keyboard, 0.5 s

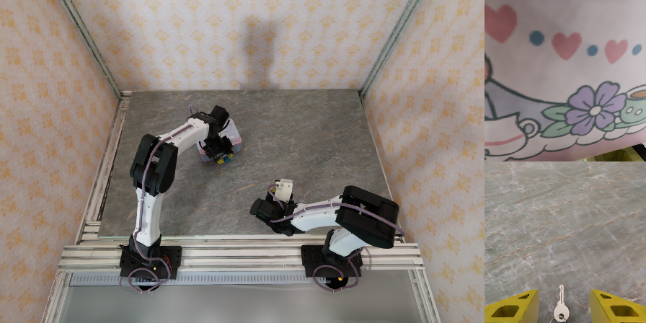R 144 922 384, 10 55 83, 99 1 -13, 33. L -58 914 530, 30 95 1, 87 -28 41, 23. Camera 963, 1 87 49, 100 -1 0

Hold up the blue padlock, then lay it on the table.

R> a1 f12 x9 L> x23
